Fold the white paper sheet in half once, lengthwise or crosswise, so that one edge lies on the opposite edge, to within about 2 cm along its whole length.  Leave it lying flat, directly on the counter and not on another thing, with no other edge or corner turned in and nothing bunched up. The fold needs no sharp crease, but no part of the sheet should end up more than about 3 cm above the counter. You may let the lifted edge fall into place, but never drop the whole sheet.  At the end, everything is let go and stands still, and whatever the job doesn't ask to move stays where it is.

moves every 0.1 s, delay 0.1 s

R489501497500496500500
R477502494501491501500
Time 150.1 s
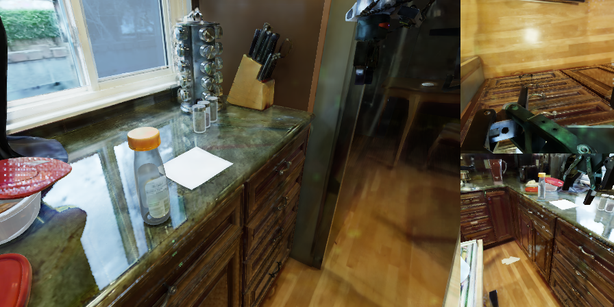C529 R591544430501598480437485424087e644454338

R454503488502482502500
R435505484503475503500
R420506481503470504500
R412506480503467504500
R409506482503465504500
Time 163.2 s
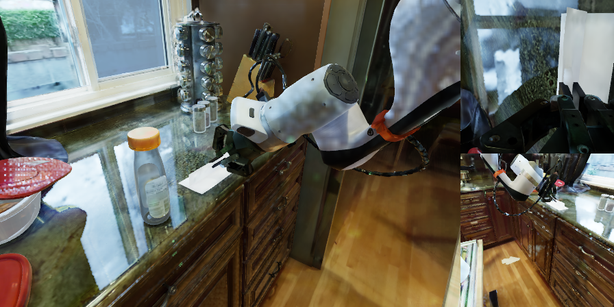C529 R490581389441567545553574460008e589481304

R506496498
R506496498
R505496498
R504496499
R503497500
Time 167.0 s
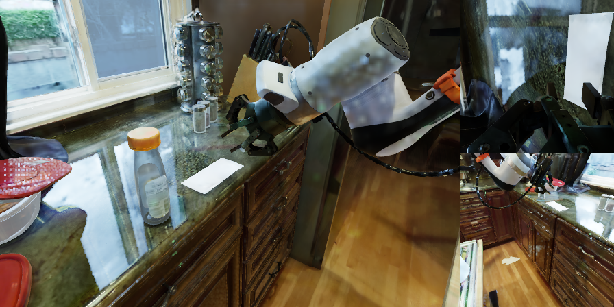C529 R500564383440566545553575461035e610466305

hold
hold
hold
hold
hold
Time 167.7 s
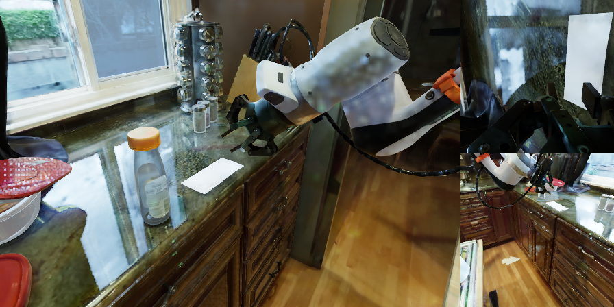C529 R500564383440566545553575461035e610466305

done
